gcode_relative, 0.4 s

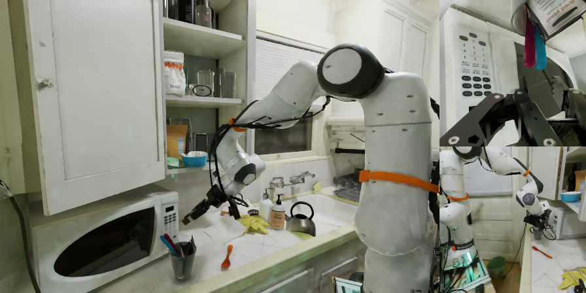R 585 -82 198, 69 38 -62, -37 92 15, 34. Camera 179 560 541, 39 -91 -10, -92 -39 0

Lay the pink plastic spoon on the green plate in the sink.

G91 G1 X4.2 Y8.1 Z1.3 A-2.1 B-0.8 C2.4 S34.7
